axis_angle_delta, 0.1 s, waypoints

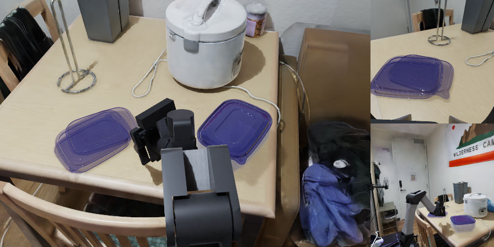R 431 224 83, 57 76 -32, 81 -59 2, 57. Camera -116 8 753, 68 14 -72, 20 -98 0

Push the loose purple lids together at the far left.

position: 2.1 4.5 -4.5; rotation: 0.25 -0.32 0.91 7.1; gripper: 5.7
